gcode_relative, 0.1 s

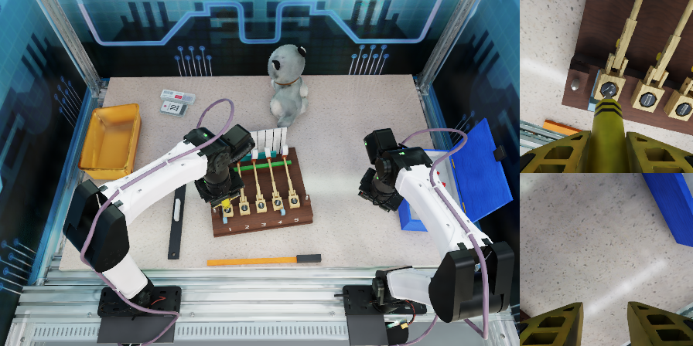R 225 -289 129, 17 -11 -98, -58 -81 0, 27. L 223 94 139, 3 -4 -100, 44 -90 5, 21. Camera -173 7 956, 50 0 -87, -1 -100 0

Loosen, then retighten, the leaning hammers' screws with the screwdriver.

T1 G91 G1 X0.0 Y0.0 Z0.0 A0.0 B0.0 C0.0 S25.7
T2 G91 G1 X-0.3 Y0.3 Z2.7 A-0.3 B-0.5 C-0.1 S0.0
